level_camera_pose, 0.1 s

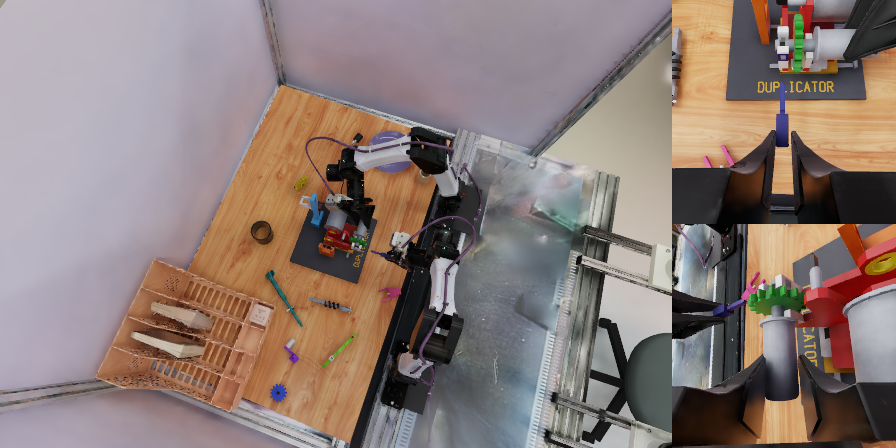R 88 1249 392, 1 40 -92, -73 63 26, 32. L 169 1236 283, -83 48 27, 32 1 95, 12. Camera 1349, 0 95 30, 100 0 0
R522812348501540408427563526032 L542809321417548527532501595012

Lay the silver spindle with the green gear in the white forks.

R522814349501540408427563527000 L542809321417548527532501595000
